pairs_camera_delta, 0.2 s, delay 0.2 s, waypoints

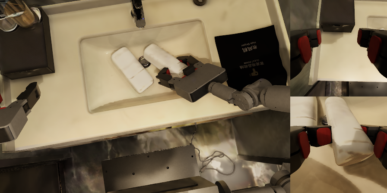R 106 -129 1227, -45 -32 83, 82 -51 25, 23. L -429 -13 903, -9 -41 91, 99 -15 3, 106. Camera 1536, 0 -18 -98

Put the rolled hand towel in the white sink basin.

R: position x=+0 y=+1 z=+6 rotation rx=+0.2 ry=-0.3 rz=+0.4 grip=-11 | L: position x=+0 y=+0 z=+0
